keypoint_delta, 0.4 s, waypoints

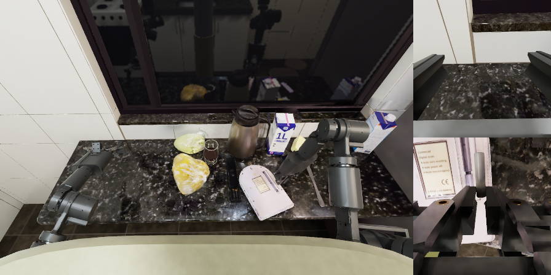R 298 709 398, -4 99 12, 96 1 29, 9. L -404 634 533, -3 40 91, 100 0 3, 78. Base. Camera 795, 0 75 67, 100 0 0

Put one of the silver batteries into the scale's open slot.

R494501494504499500495499499 L500500500500500500500500500 B500500500
